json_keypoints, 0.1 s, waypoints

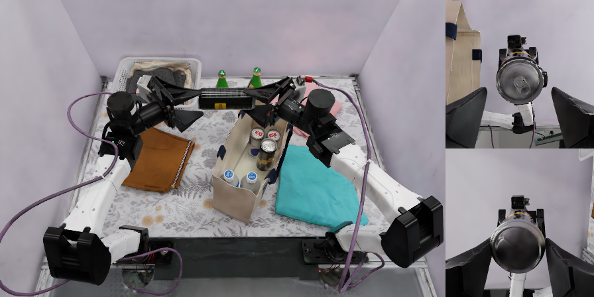R 315 -25 384, 63 77 -2, -5 1 -100, 58. L 302 111 384, 59 -81 -1, 3 0 100, 80. Camera -193 39 971, 52 0 -86, 0 -100 -1
{"right": {"points": [238.6, -117.5, 385.8, 316.5, -25.3, 422.3, 312.9, -24.2, 344.7]}, "left": {"points": [230.7, 207.6, 385.8, 302.8, 110.8, 434.3, 300.2, 110.6, 334.1]}}

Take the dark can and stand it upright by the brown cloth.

{"right": {"points": [237.9, -117.0, 386.5, 315.4, -24.9, 402.5, 313.8, -24.6, 365.4]}, "left": {"points": [234.3, 196.2, 385.9, 312.4, 104.3, 434.5, 309.8, 103.7, 334.4]}}
